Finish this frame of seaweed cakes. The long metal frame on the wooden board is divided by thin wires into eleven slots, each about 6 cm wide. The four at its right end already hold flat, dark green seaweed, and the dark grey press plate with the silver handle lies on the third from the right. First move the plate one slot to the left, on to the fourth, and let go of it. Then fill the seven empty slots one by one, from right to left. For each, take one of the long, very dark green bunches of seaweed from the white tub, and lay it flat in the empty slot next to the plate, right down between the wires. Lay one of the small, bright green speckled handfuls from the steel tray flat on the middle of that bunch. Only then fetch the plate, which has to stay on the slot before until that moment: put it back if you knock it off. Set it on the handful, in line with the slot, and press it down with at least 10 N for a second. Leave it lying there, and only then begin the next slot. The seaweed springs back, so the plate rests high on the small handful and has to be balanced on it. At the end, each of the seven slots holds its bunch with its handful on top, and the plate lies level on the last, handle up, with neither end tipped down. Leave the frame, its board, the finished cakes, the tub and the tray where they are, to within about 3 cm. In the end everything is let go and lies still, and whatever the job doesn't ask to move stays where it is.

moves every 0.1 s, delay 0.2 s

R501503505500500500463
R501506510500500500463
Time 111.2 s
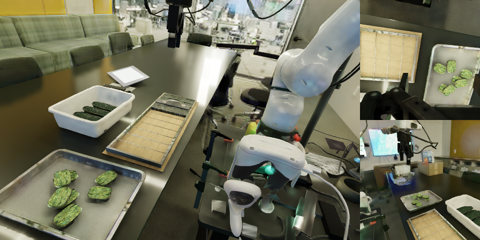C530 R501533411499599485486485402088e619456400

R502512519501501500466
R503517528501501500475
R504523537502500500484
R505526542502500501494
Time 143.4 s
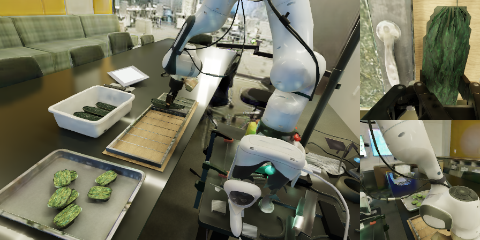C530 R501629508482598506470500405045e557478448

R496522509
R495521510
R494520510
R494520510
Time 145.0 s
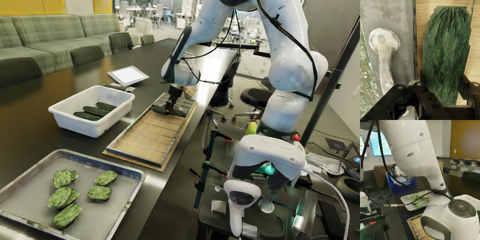C530 R501640510481598506470500405045e555486455

hold
R501498500
R501498500
R501498500
R501498500
R501498500
R501498500
R501498500
R501498500
R501498500
R501498500
R501498500
R501498500
R501498500
R501498499
hold
R502500498499500500514
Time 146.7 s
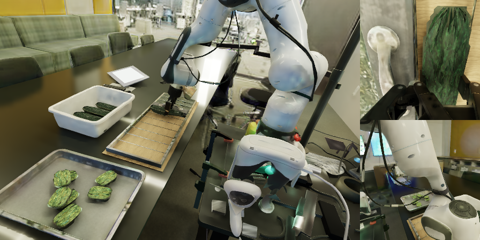C530 R500640510481598507470500405045e555487455

R502500497499500500507
R502500497499500500507
R502500498
R502494496
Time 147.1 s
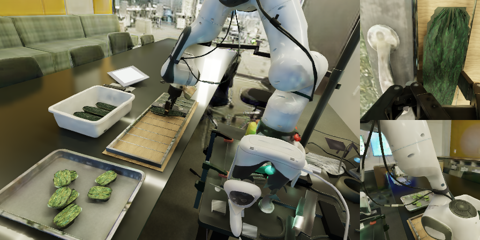C530 R500640510480598507470501405051e555487455

R501487494
R499473491
R498462488
R495456479
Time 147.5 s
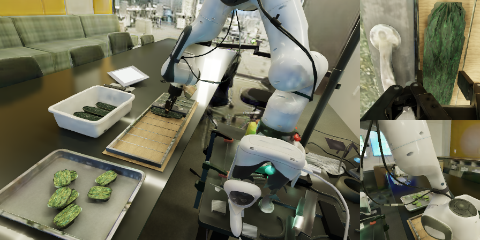C530 R500639511480598507470501405052e555486455

R492454471
R488464461498501498500
R486474455498502497500
R485484453498502496500
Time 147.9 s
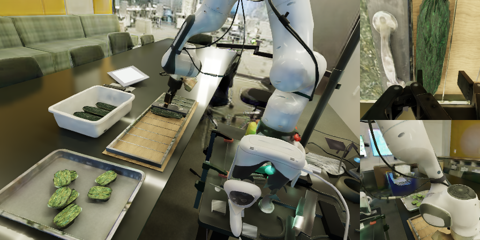C530 R498626507479598507471501404052e558478447

R484491453499501496500
R484494455499501496500
R484495456499501496500
R484495458499501496500
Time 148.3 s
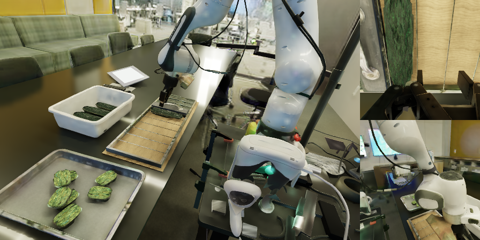C530 R492620494480598506471500404052e557472437

R483494458499501496500
R483493458499502496500
R482493458499502497500
R483493459500501497500
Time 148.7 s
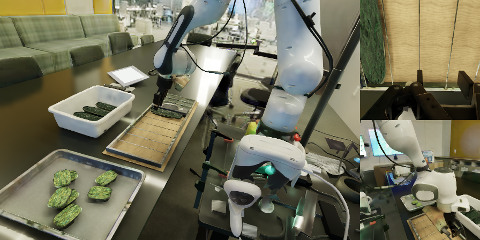C530 R486619481482598505472500404052e555470430

R483493459500501497500
R483494459500501496500
R483494459499501496500
R482494459500501496500
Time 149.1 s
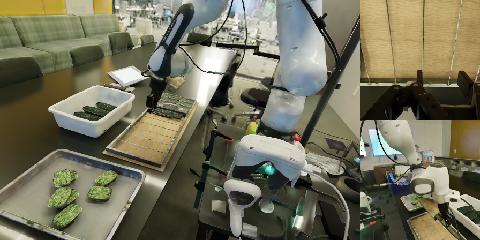C530 R480617468484599504472499404052e554469424

R482493460500502496500
R481493461500502496500
R479493461500502497500
R478493462500501497500
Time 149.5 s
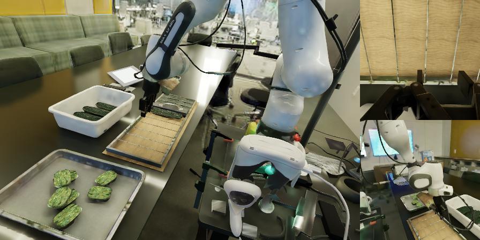C530 R475616455486599503472499404052e553468418

R477494463501501496500
R477494463501501496500
R476494463501501496500
R476495463501502496500
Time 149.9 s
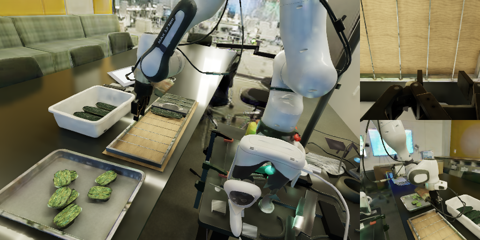C530 R469614442487599502472498404052e553468412

R476496464501502496500
R476497464502502496500
R475498465502501496500
R475500465502501496500
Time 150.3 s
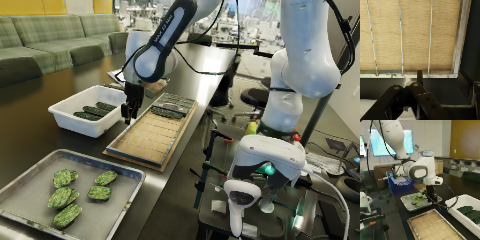C530 R463611429489599500472497404052e552468408

R474501465502501496500
R473502465503502496500
R472503464503502496500
R472504463503501496500
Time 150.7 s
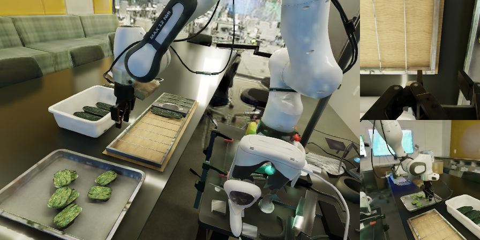C530 R458608416491600499473497404052e551468404

R472504462503501497500
R472504463503501497500
R472504463503502496500
R472504462503502496500
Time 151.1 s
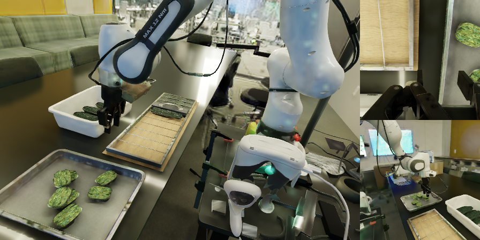C530 R452607406493600499473497404052e550470400

R471504462503502496500
R471505462503501497500
R471505462503501497500
R471506463504502497500
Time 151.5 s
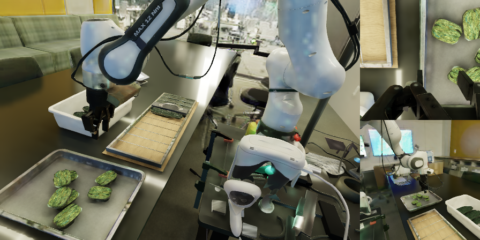C530 R446605391495600498473496404052e547473396

R471506463504502496500
R472506465504502496500
R474507469504502497500
R476508475504502498500
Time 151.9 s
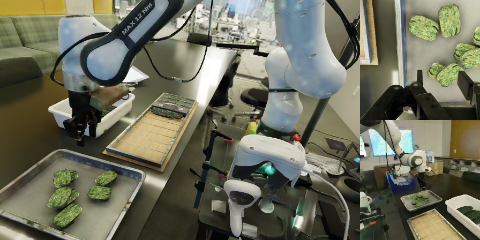C530 R440603379497600497474496404052e543476392

R482509485504502498500
R485510488504502498500
R487509490504502498500
R487509490504502498500
